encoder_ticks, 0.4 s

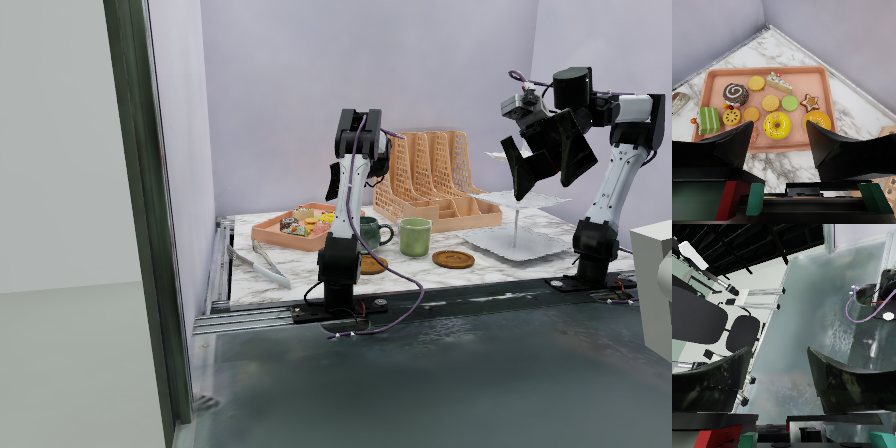R joints 118 60 62 -21 -5 26, -181 -5 299, -50 80 -34, 83 33 -45, 88. L joints -27 126 104 -32 -60 -52, 524 202 124, 64 66 -40, 72 -69 1, 84. Camera -875 492 478, 93 -19 -30, -20 -98 0
3395,2735,2752,1805,1992,2347,88,1742,3486,3236,1678,1361,1459,84

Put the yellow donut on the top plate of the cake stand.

3603,2742,2757,1806,1991,2346,88,1747,3491,3240,1672,1329,1449,84
